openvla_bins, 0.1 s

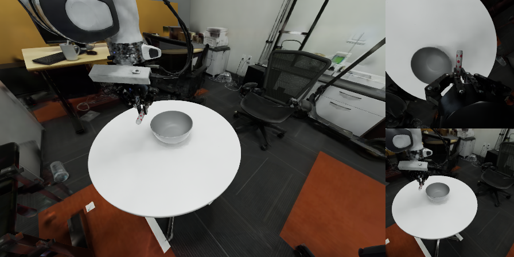R -181 -65 481, -4 74 68, -100 -4 -2, 17. Camera 415, 6 -74 -67

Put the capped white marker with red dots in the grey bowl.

141 133 133 128 128 128 0
